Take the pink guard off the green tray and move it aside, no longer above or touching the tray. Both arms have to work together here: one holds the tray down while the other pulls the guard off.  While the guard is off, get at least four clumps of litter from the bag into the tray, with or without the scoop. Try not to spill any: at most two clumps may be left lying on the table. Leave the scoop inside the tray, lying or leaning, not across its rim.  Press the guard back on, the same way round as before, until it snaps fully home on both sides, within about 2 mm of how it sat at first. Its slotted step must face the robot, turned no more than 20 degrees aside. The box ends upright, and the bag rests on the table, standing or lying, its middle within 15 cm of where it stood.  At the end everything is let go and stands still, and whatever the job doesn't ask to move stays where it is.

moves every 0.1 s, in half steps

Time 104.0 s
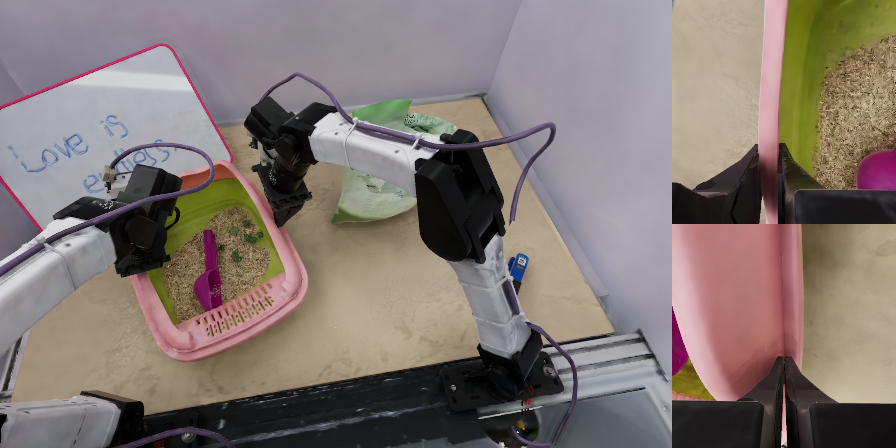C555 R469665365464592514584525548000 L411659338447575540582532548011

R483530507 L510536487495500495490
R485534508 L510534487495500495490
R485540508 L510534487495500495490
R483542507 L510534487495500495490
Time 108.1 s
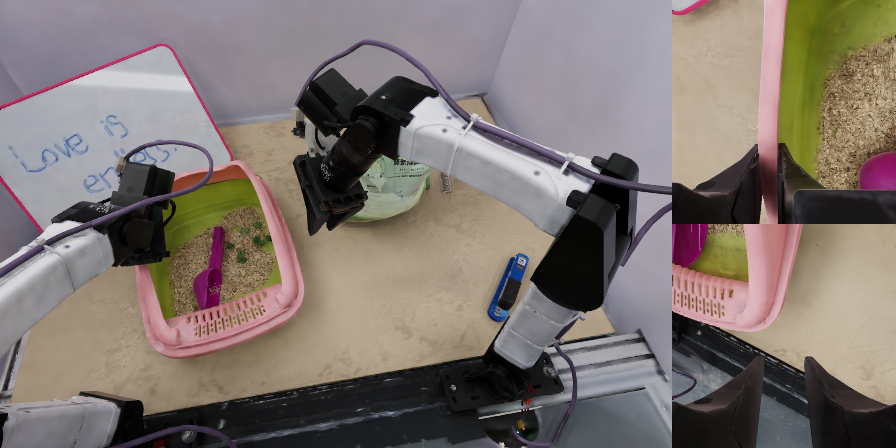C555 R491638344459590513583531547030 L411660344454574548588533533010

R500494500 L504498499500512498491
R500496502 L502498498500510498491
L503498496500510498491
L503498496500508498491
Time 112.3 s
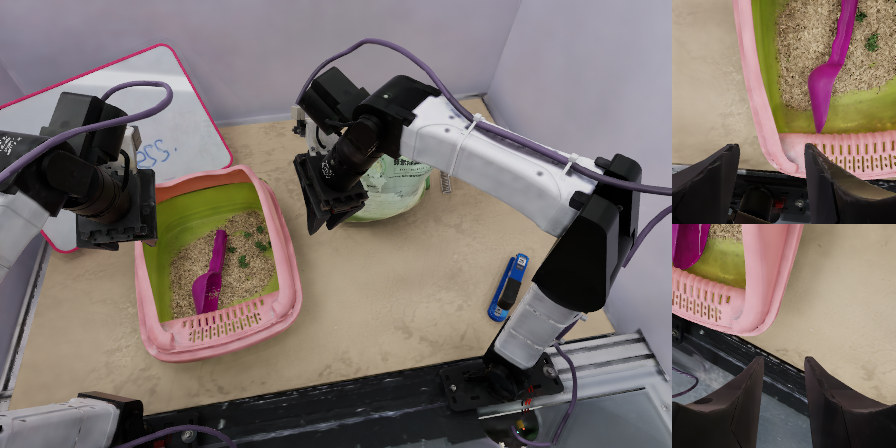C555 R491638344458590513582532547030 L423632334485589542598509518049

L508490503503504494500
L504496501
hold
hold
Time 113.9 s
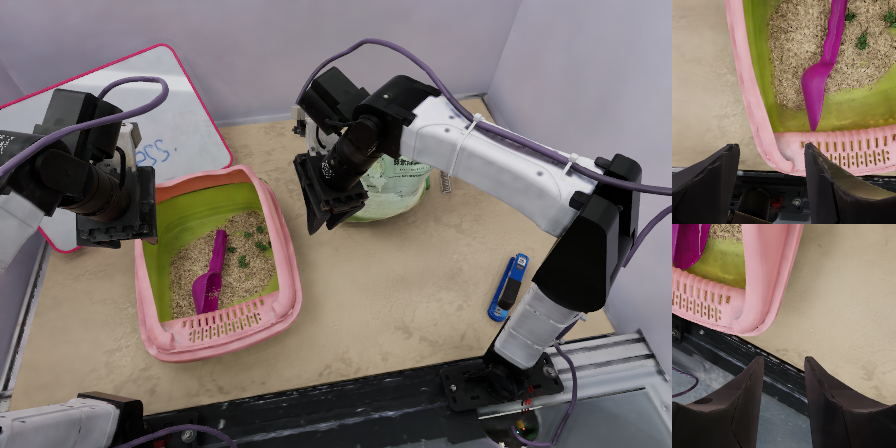C555 R491638344458590513582532547030 L424631334487589543599506516049

done
